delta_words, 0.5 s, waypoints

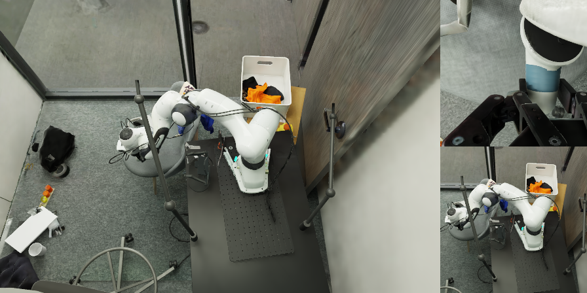R -491 1674 774, -4 100 7, 68 8 -73, 35. Camera 1586, 0 89 45, 100 0 0

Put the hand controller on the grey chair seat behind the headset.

R left 16 down 46 away 1 ccw 2 tipleft 4 close 35
